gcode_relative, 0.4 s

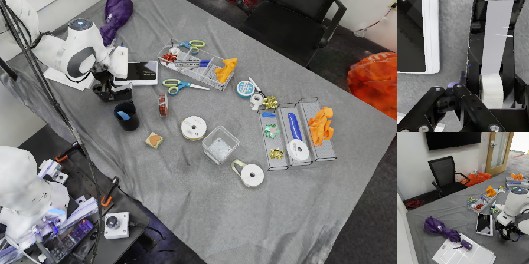R 441 185 53, -1 -1 -100, -72 -69 2, 55. Camera 166 -514 985, 35 29 -89, 64 -77 0

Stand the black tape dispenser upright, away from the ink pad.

G91 G1 X0.1 Y-0.4 Z-7.8 A0.2 B0.2 C0.0 S14.9
